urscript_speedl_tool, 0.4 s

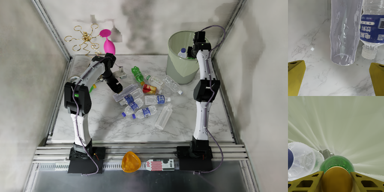R 343 794 786, 14 79 59, 98 -2 -19, 29. L -176 853 553, 19 98 1, 60 -11 -79, 80. Camera 965, 1 87 50, 100 -1 0

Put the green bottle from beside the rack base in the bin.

speedl(in_tool([0.000, 0.000, 0.000, 0.00, 0.00, 0.00]), a=5) # right
rq_move(196) # right
speedl(in_tool([0.000, -0.001, -0.002, 0.00, 0.00, 0.00]), a=5) # left
rq_move(34) # left
